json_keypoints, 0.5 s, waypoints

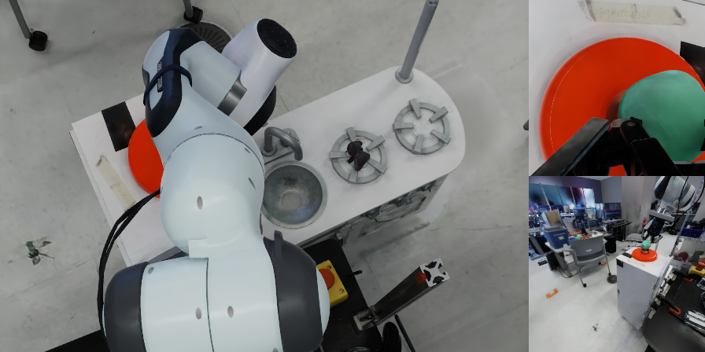R 571 -45 78, 8 53 -84, 95 21 23, 38. Camera 64 -32 1308, 30 -11 -95, -34 -94 0
{"arm": {"points": [561.5, -108.3, 179.6, 543.6, -51.1, 71.6, 599.1, -38.5, 84.9]}}

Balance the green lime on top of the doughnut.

{"arm": {"points": [558.6, -104.4, 178.6, 560.8, -43.3, 74.8, 580.1, -39.0, 79.8]}}
